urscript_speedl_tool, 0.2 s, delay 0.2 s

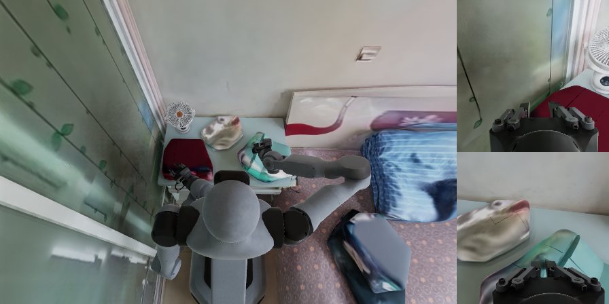R 162 1216 719, -16 68 72, 98 1 21, 9. L -304 1176 561, -62 45 64, 72 0 70, 31. Camera 1540, 0 88 48, 100 0 0

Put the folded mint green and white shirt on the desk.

speedl(in_tool([-0.036, -0.049, 0.085, 0.02, -0.08, 0.03]), a=5) # right
rq_move(255) # right
speedl(in_tool([0.000, 0.000, 0.000, 0.00, 0.00, 0.00]), a=5) # left
rq_move(163) # left
